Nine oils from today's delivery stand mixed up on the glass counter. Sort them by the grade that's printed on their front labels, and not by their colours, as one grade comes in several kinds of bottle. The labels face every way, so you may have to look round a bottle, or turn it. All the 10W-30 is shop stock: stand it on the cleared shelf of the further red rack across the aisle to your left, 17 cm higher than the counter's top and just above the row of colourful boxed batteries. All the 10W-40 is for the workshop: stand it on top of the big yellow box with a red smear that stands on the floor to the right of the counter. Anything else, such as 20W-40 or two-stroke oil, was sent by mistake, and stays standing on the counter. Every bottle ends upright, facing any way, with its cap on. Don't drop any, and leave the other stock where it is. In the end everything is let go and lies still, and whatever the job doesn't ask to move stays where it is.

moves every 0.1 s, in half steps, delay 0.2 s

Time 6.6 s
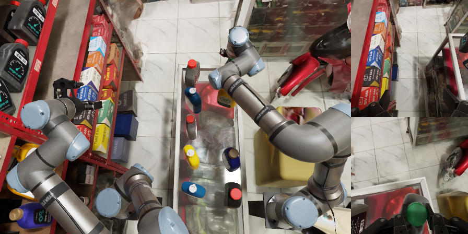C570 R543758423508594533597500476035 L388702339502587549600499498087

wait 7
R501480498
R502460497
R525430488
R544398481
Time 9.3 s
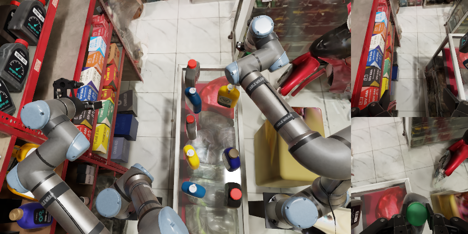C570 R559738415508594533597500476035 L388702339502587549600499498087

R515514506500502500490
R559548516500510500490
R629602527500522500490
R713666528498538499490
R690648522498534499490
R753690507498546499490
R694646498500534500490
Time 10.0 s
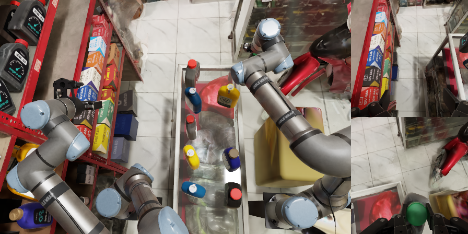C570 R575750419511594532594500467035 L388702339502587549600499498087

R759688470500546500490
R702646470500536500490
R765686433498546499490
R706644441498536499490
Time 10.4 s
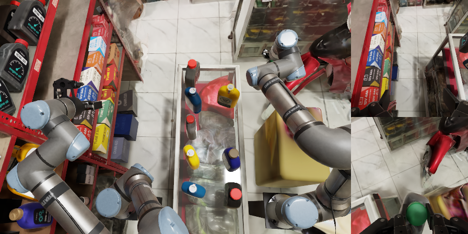C570 R602769418516594530587500452035 L388702339502587549600499498087

R761680396498548499490
R699638412500536500490
R739666367500546500490
R679626392500534500490
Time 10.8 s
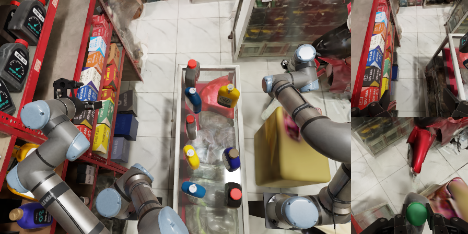C570 R627786411521594527579500439035 L388702339502587549600499498087

R704644351500542500490
R652608383498532499490
R662616356498536499490
R650608350498534499490
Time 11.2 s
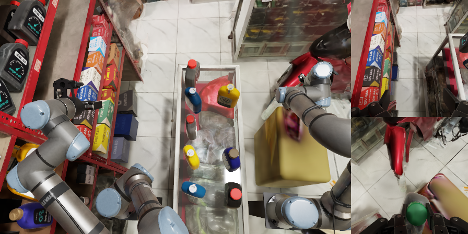C570 R655804395525594523567500425035 L388702339502587549600499498087

R627592366500530500490
R590568399500522500490
R554542435500514500490
R527524463500508500490
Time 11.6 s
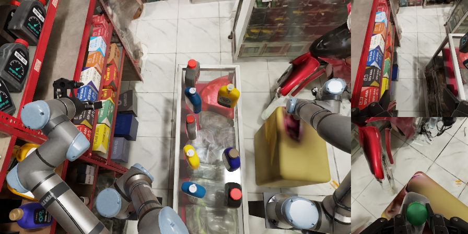C570 R671816379528594519556500417035 L388702339502587549600499498087

R513514480
R505510489
R502508494
R501506496
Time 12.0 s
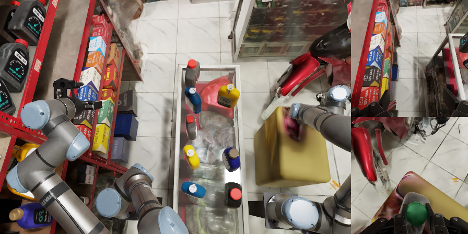C570 R675818375529594519554500416035 L388702339502587549600499498087

R501504498
hold
hold
hold
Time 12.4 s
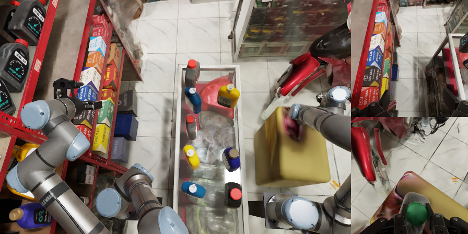C570 R675819375529594518553500415035 L388702339502587549600499498087

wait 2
R499500502
R499502502
R499504502
R499506502
R499508502
R499508502
R500508500
R500508500
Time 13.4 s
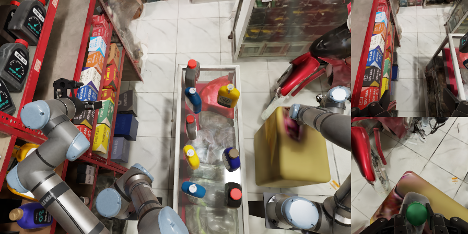C570 R675820375529594518553500415035 L388702339502587549600499498087

R500508500
R500508500
R500508500
R498508499
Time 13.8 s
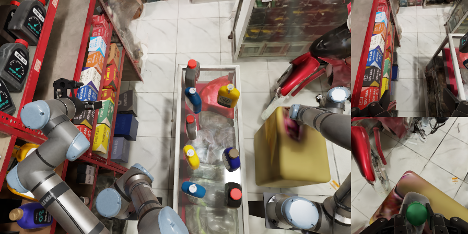C570 R675821375529594518553500415035 L388702339502587549600499498087

R498508499
R498510499
R498510499
R498510499
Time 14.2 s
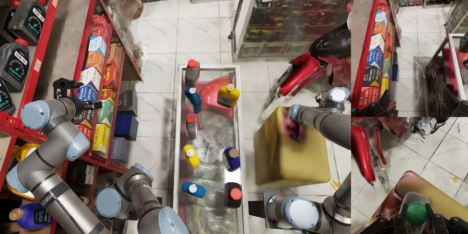C570 R675821375529594518553500415035 L388702339502587549600499498087

R498510499
R498510499
R498510499
R498510499
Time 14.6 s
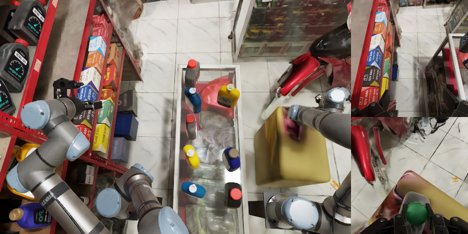C570 R675822375529594518553500415035 L388702339502587549600499498087

R498510499
R498510499
R498510499
R500500500
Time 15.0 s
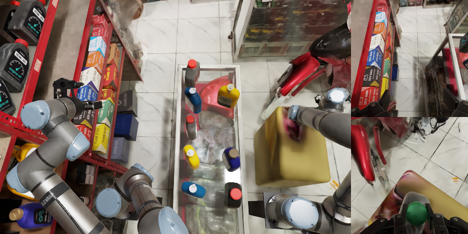C570 R675823375529594519553500415035 L388702339502587549600499498087

hold
R500498500
R501496498
R501494498
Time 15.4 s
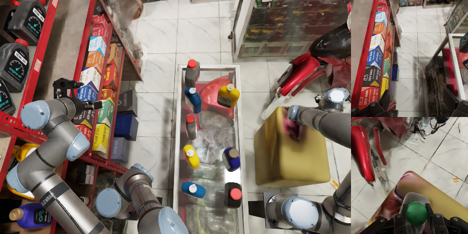C570 R675823375529594519553500415035 L388702339502587549600499498087

R501494498
R503496499
R502496501
R502496501
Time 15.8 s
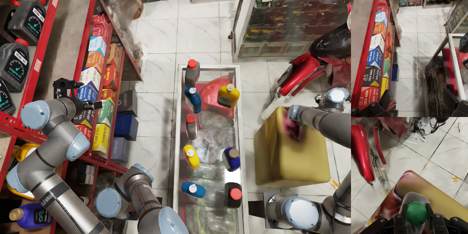C570 R675823375529594518553500415035 L388702339502587549600499498087

hold
hold
hold
hold
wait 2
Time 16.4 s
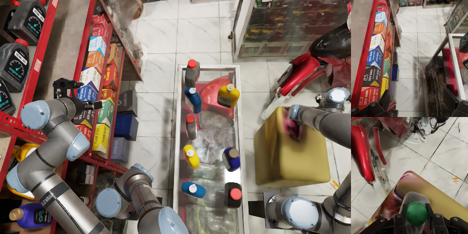C570 R675823375529594518553500415035 L388702339502587549600499498087

R498500499501500498540
R498500499501500498540
R498500499501500498540
R498500499500500500540
R497482498500500500540
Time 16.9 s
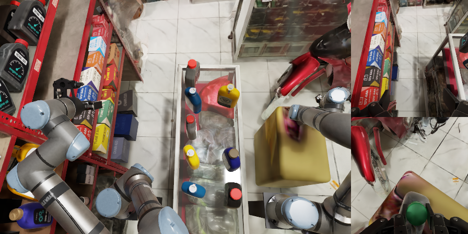C570 R675822375529594519553500415038 L388702339502587549600499498087

R494468494500500500532
R490426491499498502516
R485390487499496502513
R483358489498482499511
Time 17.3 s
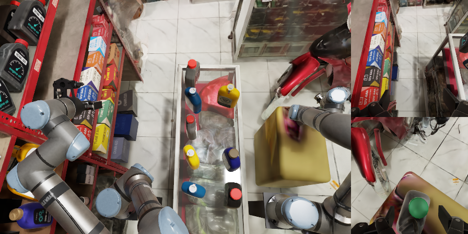C570 R675820375530594519553501415076 L388702339502587549600499498087

R483340489498468499500
R477354487499454497500
R471376483501444498500
R465402481502438497500
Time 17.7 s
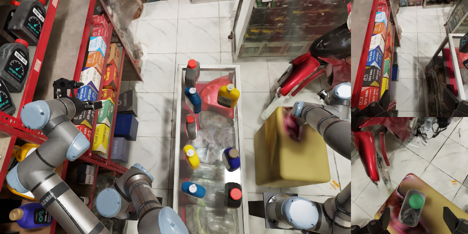C570 R673805374529594521559500419087 L388702339502587549600499498087

R460420478502434497500
R455432477504432498500
R454438476505432496500
R451442476505432496500
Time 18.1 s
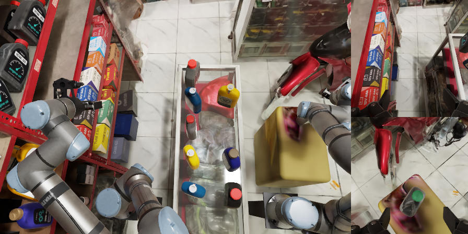C570 R669791372524593528577500436087 L388702339502587549600499498087

R451444476505432496500
R451444476507432497500
R451444476506432499500
R452444475506432499500
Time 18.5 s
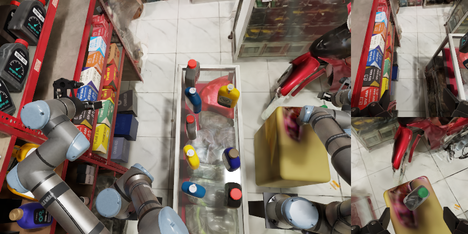C570 R663783369515592537593500463087 L388702339502587549600499498087

R452444475506432499500
R452444475506432499500
R450444474506432499500
R450444474506432502500
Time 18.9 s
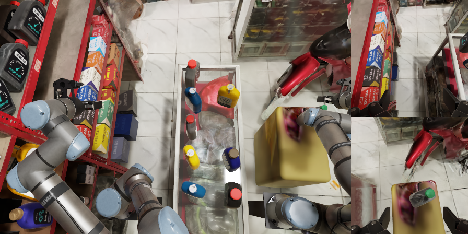C570 R657776366504591542600500491087 L388702339502587549600499498087

R450444474506432502500
R450444474506432502500
R451442476506432502500
R451442476506432502500
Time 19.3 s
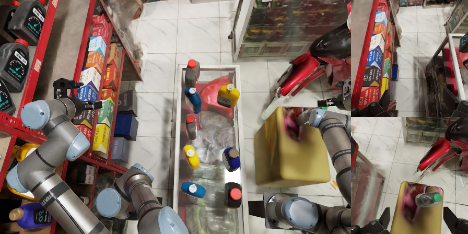C570 R652771363493590543599500516087 L388702339502587549600499498087

R451440476506432502500
R451440476505432503500
R451440476507432504500
R452440475506432506500
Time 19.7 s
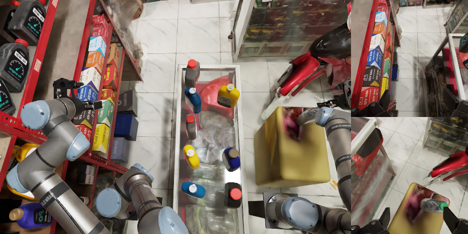C570 R645763360479589541589499546087 L388702339502587549600499498087

R452440475506432506500
R450440474506432506500
R450440474504432505500
R450440474504432505500
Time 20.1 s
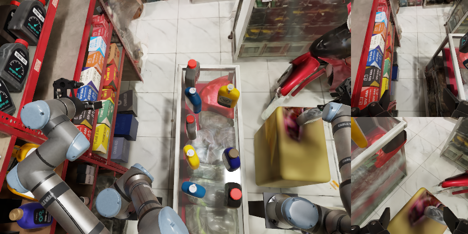C570 R640756357466587535572500569087 L388702339502587549600499498087

R450440474504432505500
R450440474503432507500
R450440474503432507500
R450440474503432507500
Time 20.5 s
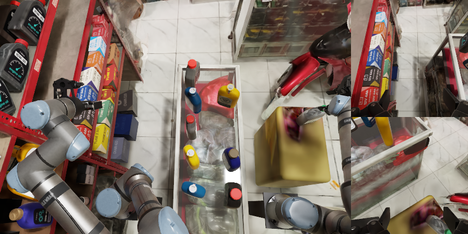C570 R634749354456586525549499587087 L388702339502587549600499498087

R452440475502432508500
R452442475502432508500
R453440473502432508500
R453442473500432507500
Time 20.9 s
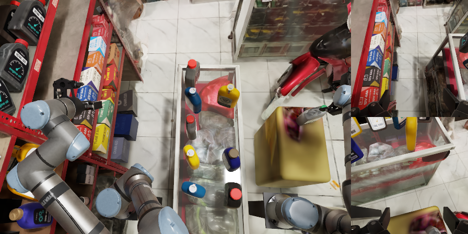C570 R628742351449585513523499597087 L388702339502587549600499498087

R451442472500432507500
R453442473498432506500
R455444474498434506500
R461452479498444506500
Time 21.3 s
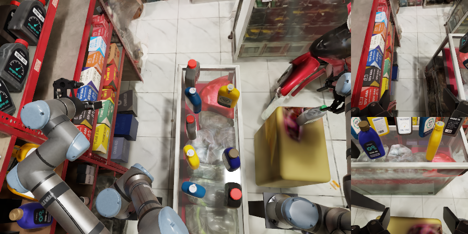C570 R622735347445583498495499600087 L388702339502587549600499498087

R467460480498452506500
R477472487499468504500
R487482491498480503500
R493490496499490502500
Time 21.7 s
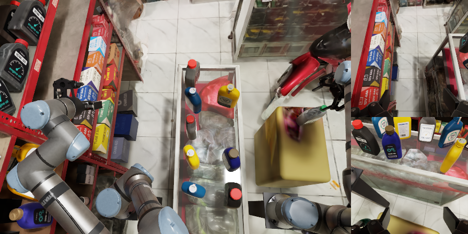C570 R618729345445582485472499596087 L388702339502587549600499498087

R497496498
hold
hold
hold
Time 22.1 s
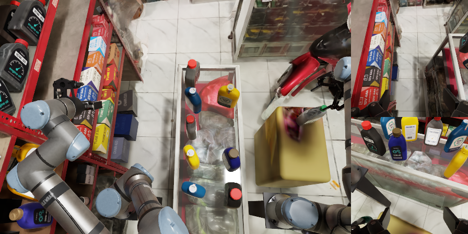C570 R617728344446582482468499595087 L388702339502587549600499498087

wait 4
R489502512500498500500
R462508542499494494500
R414516584500488490500
R351528631500482483500
R276540667501476477500
